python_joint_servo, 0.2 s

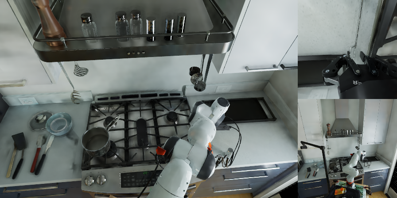R joints -13 57 2 -67 9 134 -41, 787 -133 42, 16 10 -98, -40 92 3, 42. Camera -58 -45 1196, 60 25 -76, 38 -93 -1
arm.servo_j([-0.219, 1.002, 0.034, -1.168, 0.157, 2.332, -0.722])
arm.gripper.move(0.042)

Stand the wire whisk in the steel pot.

arm.servo_j([-0.201, 1.042, 0.017, -1.124, 0.137, 2.331, -0.710])
arm.gripper.move(0.043)
